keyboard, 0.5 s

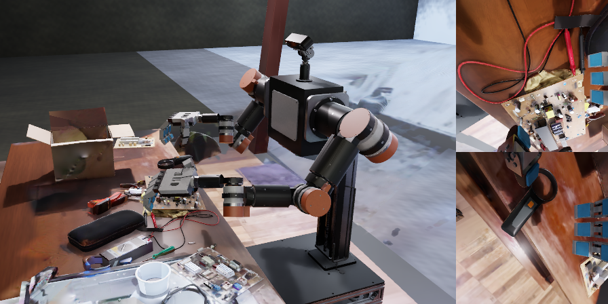R -254 730 2127, 0 100 0, 64 0 -77, 82, tips -101 -51 144, -127 -151 145, -99 -168 142, -70 -181 139. L -177 733 1551, 22 87 45, -93 33 -17, 124, tips -103 41 146, -145 186 137, -116 205 135, -85 217 135. Base. Head 0 40. Camera 838, 0 34 94, 100 0 0

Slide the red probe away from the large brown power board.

R> z3 L> f8 w2
